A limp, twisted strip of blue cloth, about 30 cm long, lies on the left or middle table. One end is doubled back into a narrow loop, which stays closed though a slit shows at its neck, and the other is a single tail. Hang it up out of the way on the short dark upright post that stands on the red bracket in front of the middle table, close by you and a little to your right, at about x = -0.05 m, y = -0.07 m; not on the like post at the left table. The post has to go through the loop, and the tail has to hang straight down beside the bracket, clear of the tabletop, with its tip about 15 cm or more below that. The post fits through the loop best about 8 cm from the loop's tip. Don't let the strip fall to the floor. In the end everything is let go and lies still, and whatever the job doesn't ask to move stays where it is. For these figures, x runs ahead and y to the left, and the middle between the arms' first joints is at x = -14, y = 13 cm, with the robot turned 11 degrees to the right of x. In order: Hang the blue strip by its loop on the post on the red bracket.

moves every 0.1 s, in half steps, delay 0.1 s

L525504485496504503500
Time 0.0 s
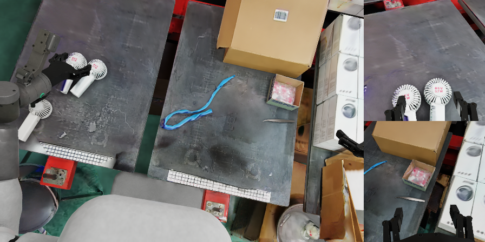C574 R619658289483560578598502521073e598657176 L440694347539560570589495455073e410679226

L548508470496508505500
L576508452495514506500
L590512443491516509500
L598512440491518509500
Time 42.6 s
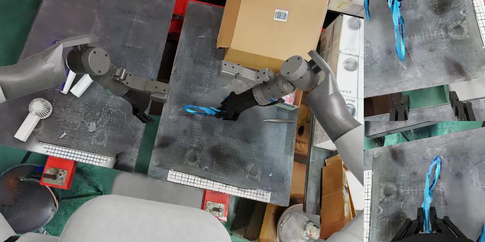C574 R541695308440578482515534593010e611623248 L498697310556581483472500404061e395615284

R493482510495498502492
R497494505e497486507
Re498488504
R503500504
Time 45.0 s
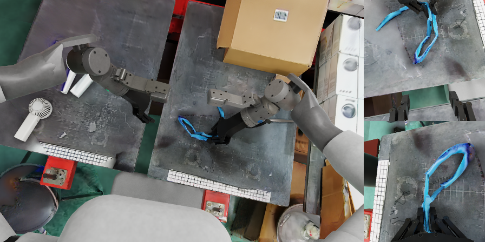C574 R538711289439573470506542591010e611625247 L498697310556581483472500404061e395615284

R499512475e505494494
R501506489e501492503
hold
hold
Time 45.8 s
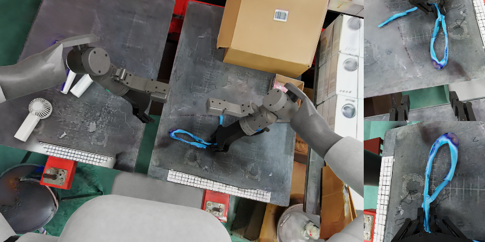C574 R537713285439573470506543590010e612624245 L498697310556581483472500404061e395615284

hold
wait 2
R498500495498498490492
R497502488495498482492
R493500483495496478492
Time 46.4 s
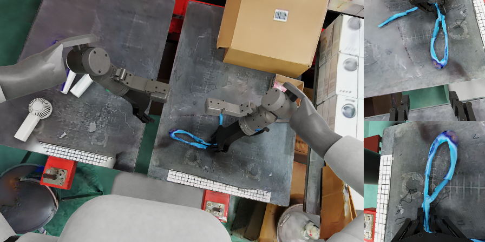C574 R537714284442576469508543590010e611623246 L498697310556581483472500404061e395615284

R493500483494496475492
R490500484496496476492
R492500485495496478492
R496500489497498488492
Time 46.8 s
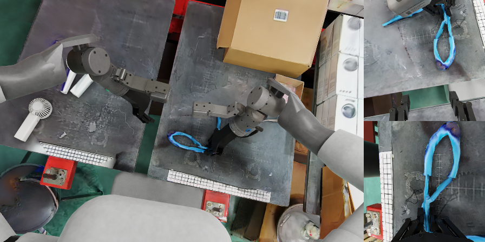C574 R536714281459584464515545588010e609621250 L498697310556581483472500404061e395615284

hold
hold
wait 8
R500500500500500500514
R500500500500500500512
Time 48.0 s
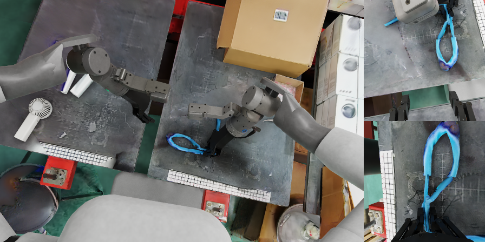C574 R536714280460584464515545588010e608620251 L498697310556581483472500404061e395615284

R500500500500500500509
hold
hold
hold
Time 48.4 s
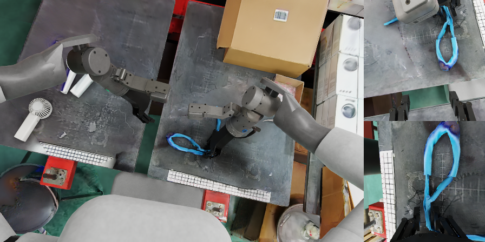C574 R536714280460584464515545588020e609620251 L498697310556581483472500404061e395615284

hold
R507476503507502503500
R513452504514504507500
R536428504528510516511
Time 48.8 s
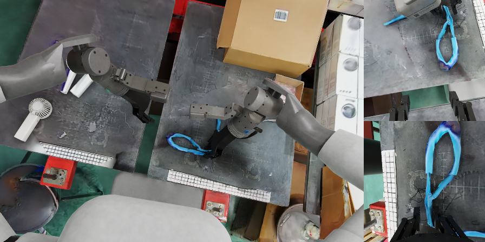C574 R537711280459585467516543589020e611619247 L498697310556581483472500404061e395615284

R553418497537512520511
R571424490539516521514
R571432486539516521508
R584444474531516519509
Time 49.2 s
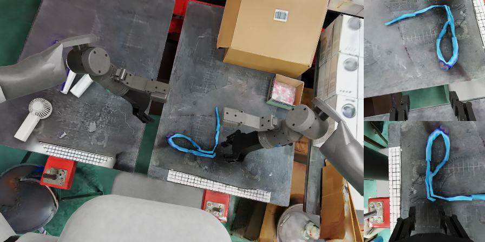C574 R548697279445583492519521596035e622613221 L498697310556581483472500404061e395615284

R590450466525514517505
R597462460519512516505 L511508486501498503500
R599470457514510513500 L522514473
R604474455510510511500 L539520452500496504500
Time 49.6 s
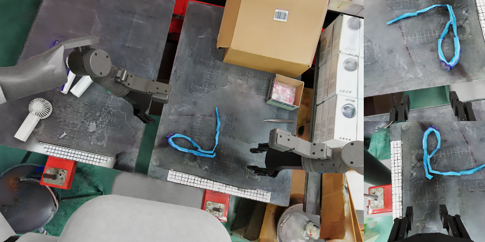C574 R566687272435575511525508597042e622610192 L499697310556581485473501404061e396616284

R604474455510508511500 L544526446500494504500
R603474457512510512505e480470450 L548526437500496504500
R603474457512510512505e483464465 L547526440499496506500
R588486456505506507500 L541522447499498506500
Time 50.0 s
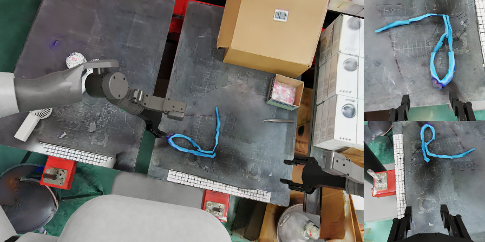C574 R588680262428566521529501596047e618607178 L509703299553584489479501402061e400620287

R568490469504506506500 L535520455500498504500e525536512
R534492485 L520512472e512528503
R514500494 L510504485
hold
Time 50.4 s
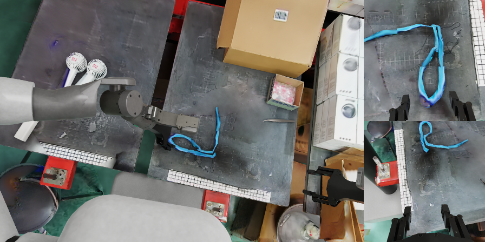C574 R597679258427564524532500595047e616605175 L513705293552585490480500402061e404624289

hold
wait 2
L502522496
L504542497
L500548496
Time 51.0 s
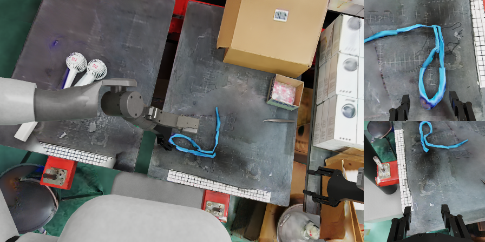C574 R597679258427564524532500595047e616605175 L514709293552585490480501402061e405625289

L499540497
L498530499
L498524499
L498516499500502500495
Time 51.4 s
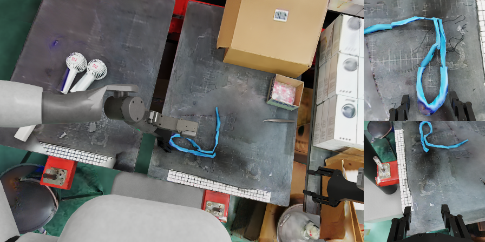C574 R597679258427564524532500595047e616605175 L514714293552585490480500402061e406628290

L499510497500502500495
L499506497498500499460
L498504499498500499460
L497502501499500502460
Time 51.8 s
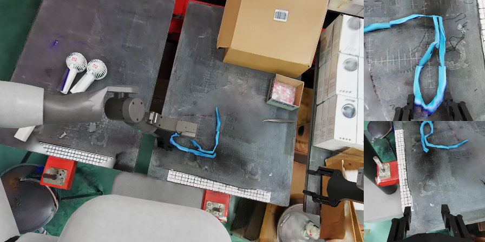C574 R597679258427564524532500595047e617605175 L515715293553584489479501402029e406629290

L496506500499498502471
L495508497498500504484
L498502499500500500492
L500500500500500500492
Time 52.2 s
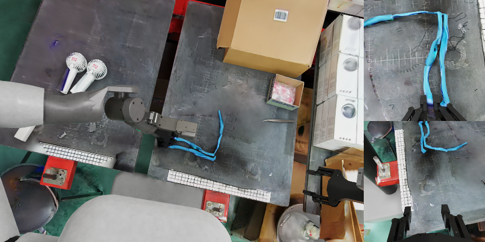C574 R597679258427564524532500595047e617605175 L514716293552585489479500402009e407629290

L500500500500500500492
hold
hold
hold
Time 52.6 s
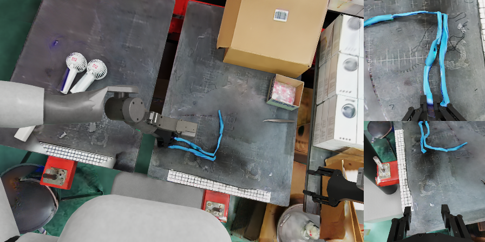C574 R597679258427564524532500595047e617605175 L514716293552585489479500402009e407628290

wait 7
L508478497499502497492
L518456495499504493492
L526428492499508488492
L527416491498510486492
L525410490498514486492
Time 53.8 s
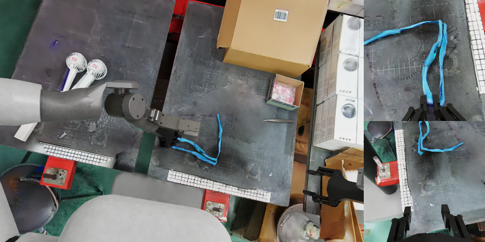C574 R597679258427564524532500595047e617605175 L517707291555582485475499403009e406626290

L519410487498516486492
L517408484500520487492e488484497
L513410477499522488492e493486497
L513412473496524489492
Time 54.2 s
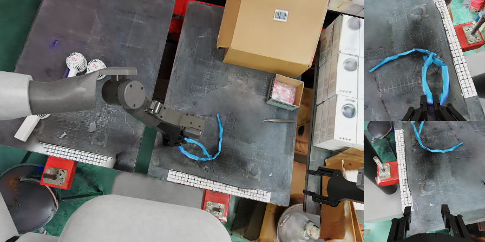C574 R597679258427564524532500595047e617605175 L520688286559576474461499408009e404620290

L512414470497528488492
L512430479500524491492
L510448485501518494492
L508470493500510496492
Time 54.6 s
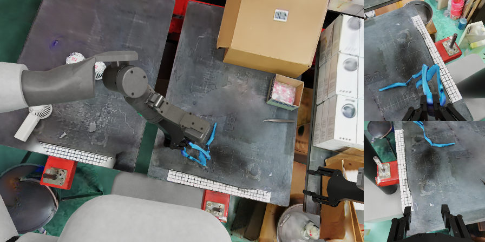C574 R597679258427564524532500595047e617605175 L522676281558573463447499415009e405617291

L504488500
L504496502
L503496499
L503496499
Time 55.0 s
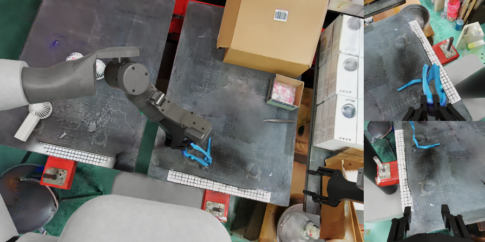C574 R597679258427564524532500595047e617605175 L522674280558572462445499416009e406616291

L502496501
L502496501
hold
hold
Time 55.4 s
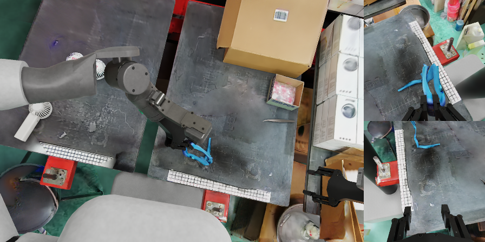C574 R597679258427564524532500595047e617605175 L522673280558572462445500417009e406616291

hold
hold
L497490474499512497492
L496482449497524496492
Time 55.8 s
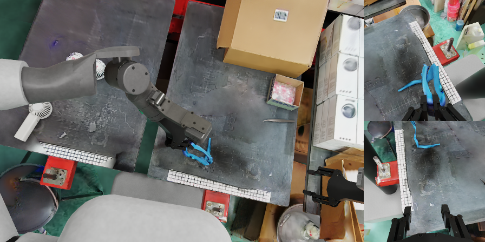C574 R597679258427564524532500595047e617605175 L522673279557571460442500418009e406615291

L493476423495534496492
L492472412495540496492
L499476406495540496492
L505484407496536494492e540514517
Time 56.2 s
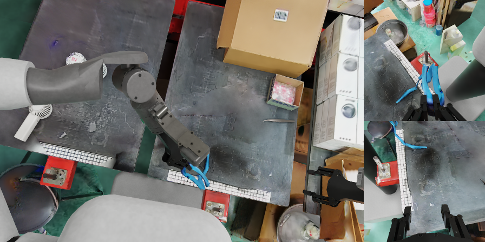C574 R597679258427564524532500595047e617605175 L521668265548568445426499433009e410615293

L521506410497526496492e550526520
L535526413498518499492
L546538418502514501492
L546542422501512503492
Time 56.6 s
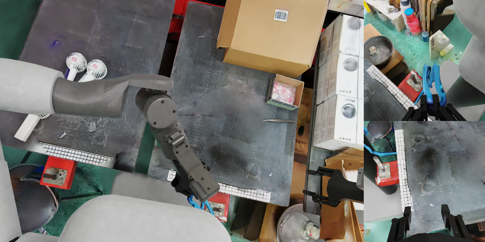C574 R597679258427564524532500595047e617605175 L527670248540567438415501447009e420618297

L552556456507506508492
L560568491513500511492
L545570517515496510492e565526503
L526570528517496510492e543524499
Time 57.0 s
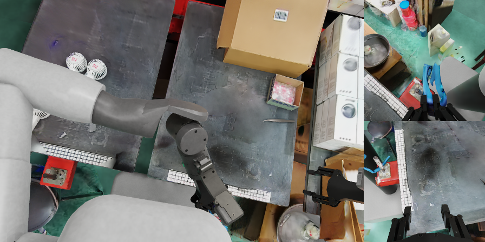C574 R597679258427564524532500595047e617605175 L538683243535574443414501449009e437622300

L511556523509496509492
L504544515505498507492
L498526508
L499510502
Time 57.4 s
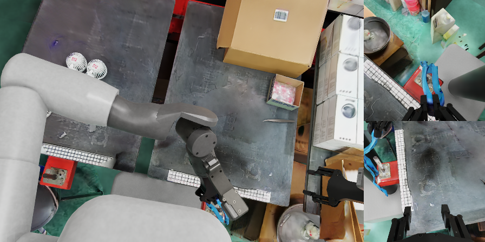C574 R597679258427564524532500595047e617605175 L540691246532579447415500448009e442625299

hold
hold
hold
hold
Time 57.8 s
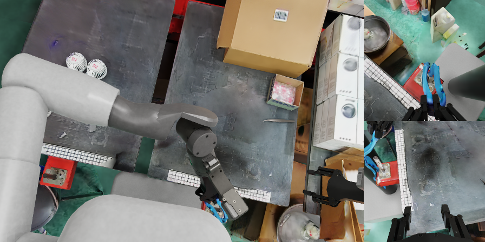C574 R597679258427564524532500595047e617605175 L540691246532579448415500448009e442625299

hold
hold
hold
hold
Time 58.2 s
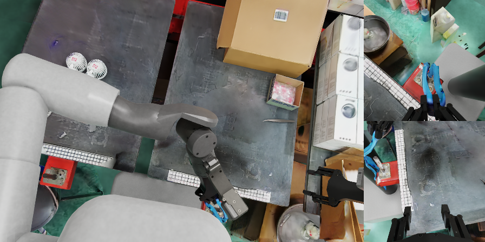C574 R597679258427564524532500595047e617605175 L540692246532579448415500448009e442625299

hold
hold
L500508500
L501518503
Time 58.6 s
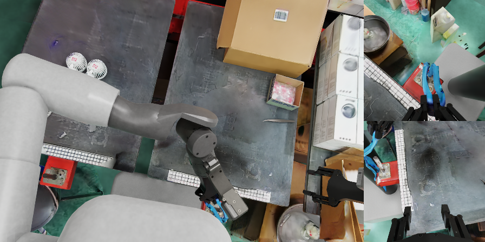C574 R597679258427564524532500595047e617605175 L540692246532579448415500448009e442625299

L500522504
L499522506
L498518508
L498514508
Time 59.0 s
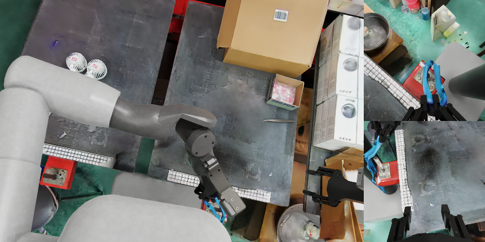C574 R597679258427564524532500595047e617605175 L540696248532579448415500448009e442627299

L497508505
L497504501
hold
hold
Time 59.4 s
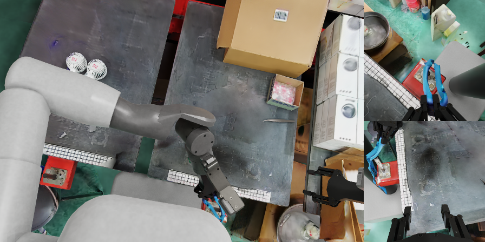C574 R597679258427564524532500595047e617605175 L540697248532579448415500448009e442627299

hold
hold
hold
hold
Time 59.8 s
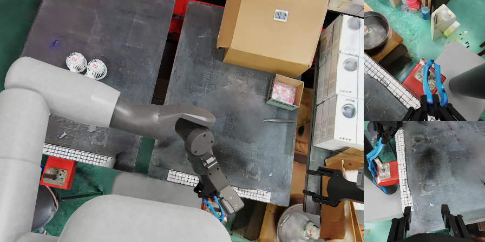C574 R597679258427564524532500595047e617605175 L540697248532579448415500447009e442627299

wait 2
L501502503
L505504504
L507504508
L510502507
L510502507
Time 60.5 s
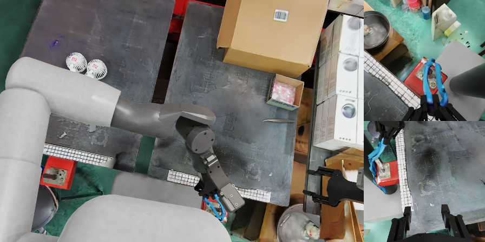C574 R597679258427564524532500595047e617605175 L541698249532579448415500447009e442628299

L512500508
L511500505
L511500505
L507498503
